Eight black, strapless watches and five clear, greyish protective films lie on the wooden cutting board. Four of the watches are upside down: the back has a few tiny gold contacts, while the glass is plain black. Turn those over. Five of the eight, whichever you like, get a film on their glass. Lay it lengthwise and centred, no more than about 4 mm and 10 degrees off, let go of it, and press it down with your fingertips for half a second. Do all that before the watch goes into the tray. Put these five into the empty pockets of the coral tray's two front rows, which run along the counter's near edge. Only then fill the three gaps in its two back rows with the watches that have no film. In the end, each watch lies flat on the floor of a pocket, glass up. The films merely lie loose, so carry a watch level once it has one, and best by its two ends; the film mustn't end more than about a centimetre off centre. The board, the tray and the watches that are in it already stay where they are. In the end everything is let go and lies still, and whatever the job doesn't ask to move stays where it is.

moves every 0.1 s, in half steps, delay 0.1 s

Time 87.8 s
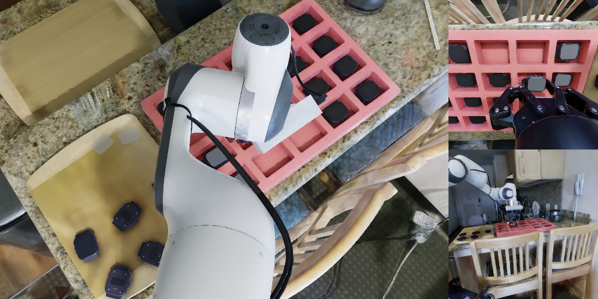C569 R518697336500600498418498442061e497602222

R507514515504496500490
R507516515506496498490
R507512515506498498490
R507508517506498498490
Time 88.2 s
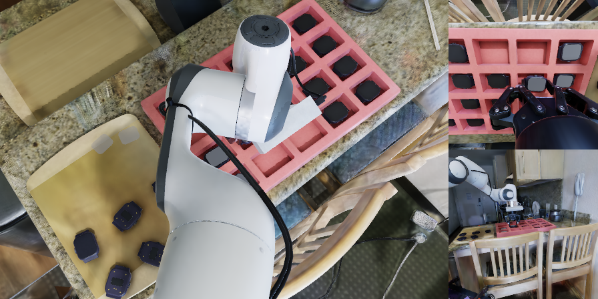C569 R518699336500600497419498442061e497603223

R507502515506498498490
R507500515508498499490
R507498515508498499490
R507498515508498499490
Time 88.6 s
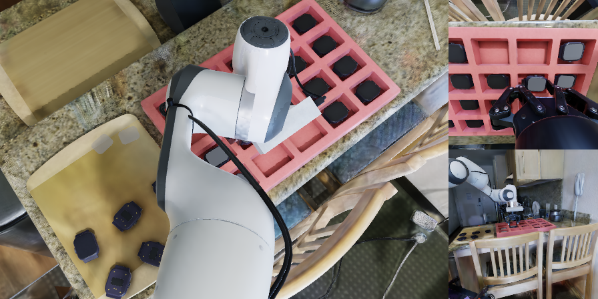C569 R518700337500600497419498442061e497603224

R505500508
R504502504
R502504498
R500504496
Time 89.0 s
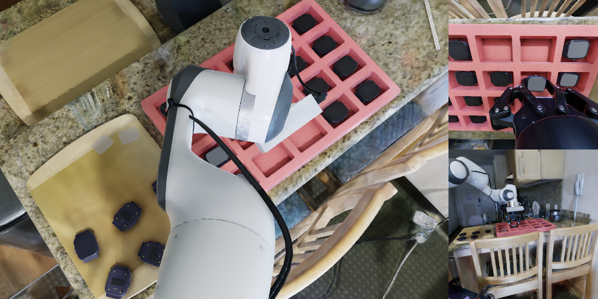C569 R519700339500600500419500441061e497603224

R498502496
R498500496
R496498498
R498496498
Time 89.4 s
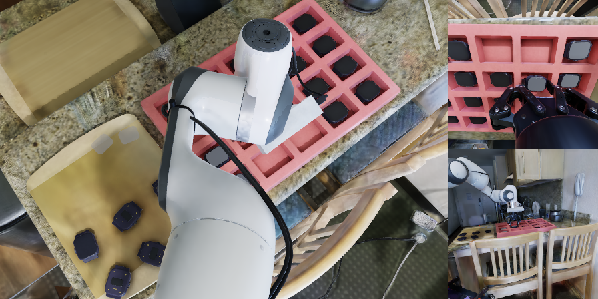C569 R519700338500600500419500441061e497603224

R498496498
R500496498
R500496498
R500496498
R500496498
hold
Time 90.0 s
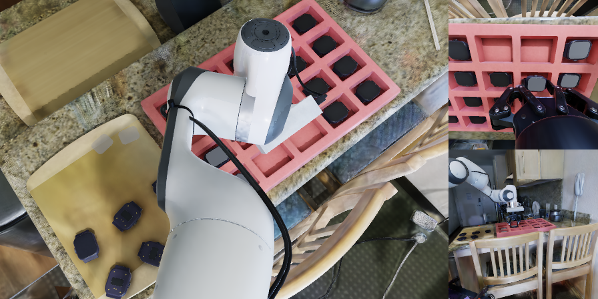C569 R519700338500600500419501441061e497603224

hold
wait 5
R500506500
R500510500
R500510500
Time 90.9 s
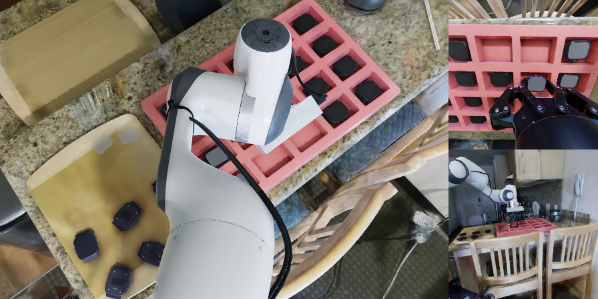C569 R519700338500600500419500441061e497603223

R500508502
R500506504
R500506504
R500506504
R500506504
R500504504
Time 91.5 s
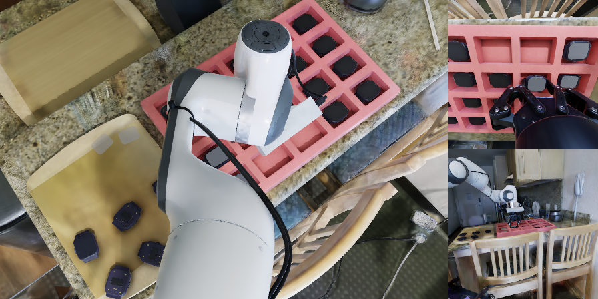C569 R519701338500600500419500441061e497603223

R500504504
R500504504
R500504502
R500504502
R500504502
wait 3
R500502502498500500514
R500500502498500500505
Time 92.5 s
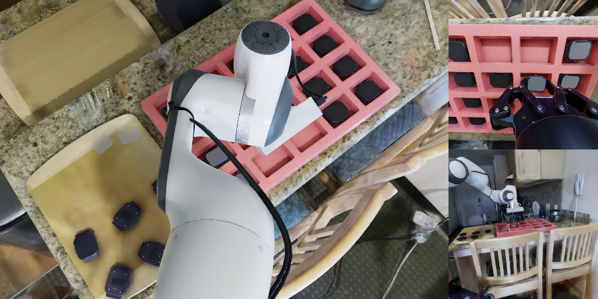C569 R519701338500600500419501441061e497603223

R498484502498502500505
R498466502
R470452500498516502500
R444440496498530502500
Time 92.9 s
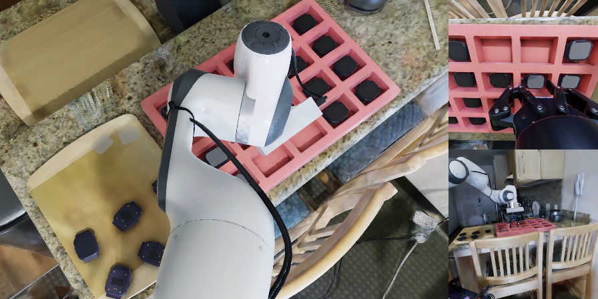C569 R519701338500600500419501442064e497603223

R444444494498528500500
R431452489498532500500
R423462485498538500500
R435470482496536500500
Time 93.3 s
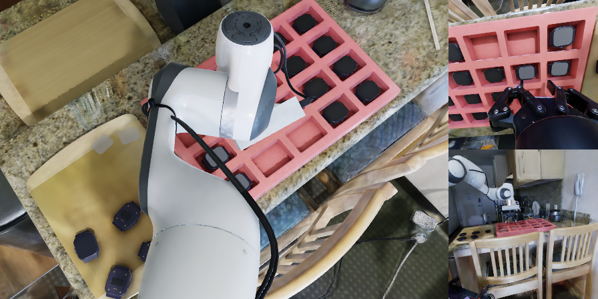C569 R510696339499600501412500453066e495602222

R427476477496538498500
R424478473496540498500
R434480471496536498500
R430478469496538498500
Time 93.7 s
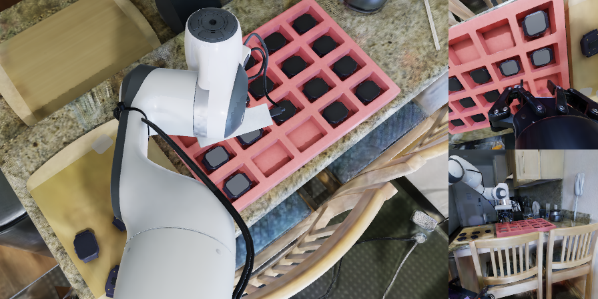C569 R498695339499600501405499470066e491601221

R428478469496540498500
R440478472496536496500
R432480471496538496500
R428480471496540496500
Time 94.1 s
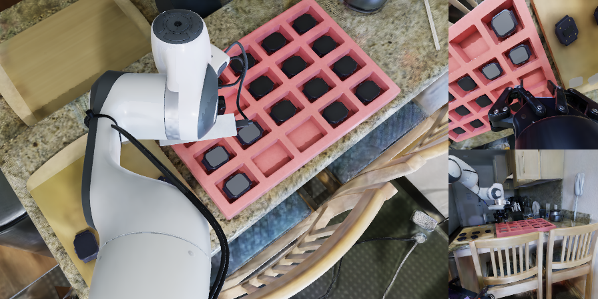C569 R486695338498600501401498488066e488601220

R440480472496536496500
R436480472496536496500
R432480471496540494500
R444480472496536494500
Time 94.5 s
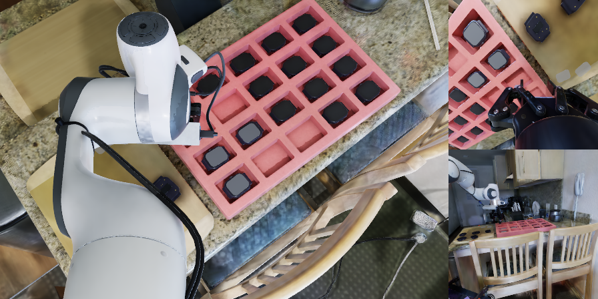C569 R473695337497600501400497506066e485600219

R438480472496536494500
R434480473496540494500
R445480476496536494500
R439478478496536494500
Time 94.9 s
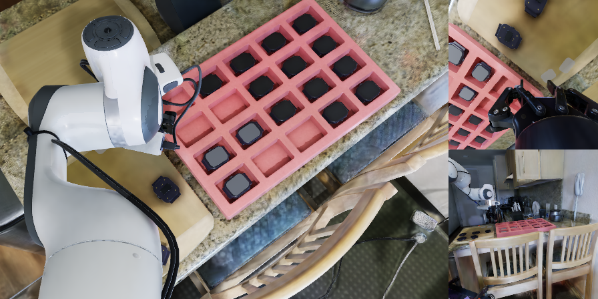C569 R461695335497600501403497524066e481600219

R435478480495540492500
R445478484495536492500
R441480488497536492500
R446486494497534492500
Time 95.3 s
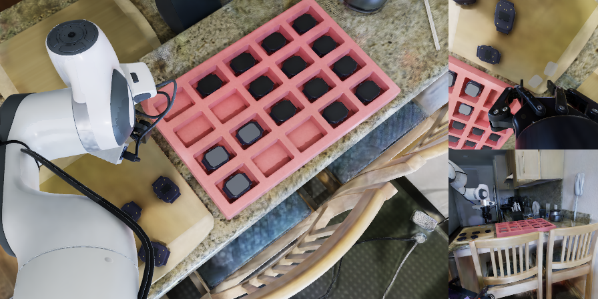C569 R451695333497600501408497540066e479601218

R450490497497534492500
R468490500497524492500
R476492500497522492500
R482492501497520492500
